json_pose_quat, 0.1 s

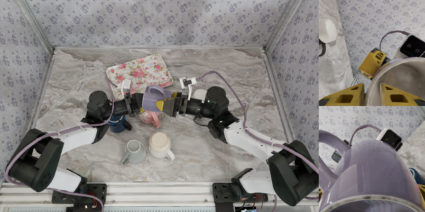R 255 -9 264, 23 97 -2, 67 -18 -72, 84. L 277 30 228, 28 -96 0, -17 -5 98, 14. Camera -162 -1 958, 50 0 -87, 0 -100 0
{"right": {"position": [0.255, -0.009, 0.264], "rotation": [0.613, -0.689, -0.188, -0.338], "gripper": 0.084}, "left": {"position": [0.277, 0.030, 0.228], "rotation": [0.689, 0.706, 0.036, 0.162], "gripper": 0.014}}

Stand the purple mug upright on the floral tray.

{"right": {"rotation": [0.613, -0.689, -0.189, -0.338], "gripper": 0.043}, "left": {"position": [0.278, 0.030, 0.229], "gripper": 0.000}}
